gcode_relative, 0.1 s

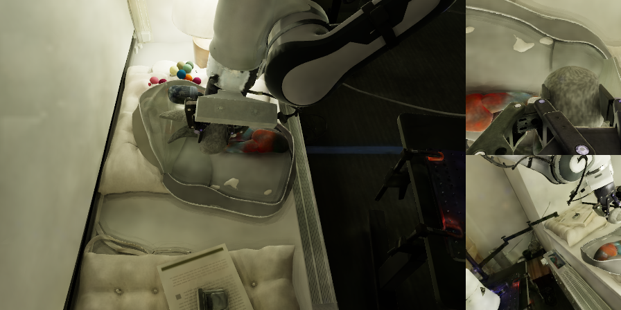R 688 32 180, 22 3 -97, 96 19 22, 51. Camera 582 513 744, 8 -62 -78, -99 -13 0

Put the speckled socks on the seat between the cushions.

G91 G1 X-0.2 Y-0.3 Z-0.6 A0.0 B0.0 C0.0 S11.8
